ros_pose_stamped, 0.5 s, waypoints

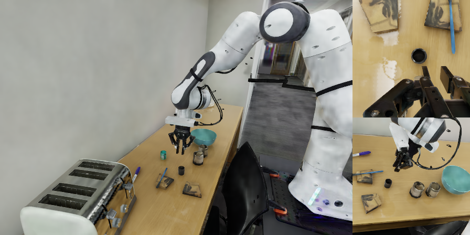R 550 -27 114, -4 26 -97, 100 9 -2, 24. Camera 240 706 607, 39 -85 -37, -90 -43 2
pose: {position: {x: 0.5496, y: -0.0265, z: 0.1135}, orientation: {x: -0.671, y: -0.729, z: -0.082, w: 0.103}}
gripper: {position: 0.0243}

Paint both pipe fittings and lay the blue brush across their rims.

pose: {position: {x: 0.5943, y: 0.0335, z: 0.0927}, orientation: {x: -0.599, y: -0.712, z: -0.234, w: 0.283}}
gripper: {position: 0.0238}
